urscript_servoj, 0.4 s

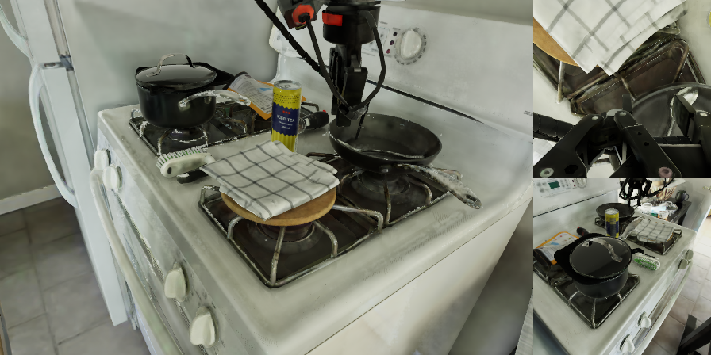R joints 14 17 -19 -96 4 116 31, 657 -37 142, 5 -3 -100, 60 80 0, 44. Camera 228 -377 351, 54 65 -53, 79 -62 4
servoj([0.2506, 0.2992, -0.3356, -1.6818, 0.0648, 2.0280, 0.5327])
rq_move(129)

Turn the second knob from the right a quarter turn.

servoj([0.2868, -0.0229, -0.3343, -2.1151, -0.0659, 2.2169, 0.4276])
rq_move(128)
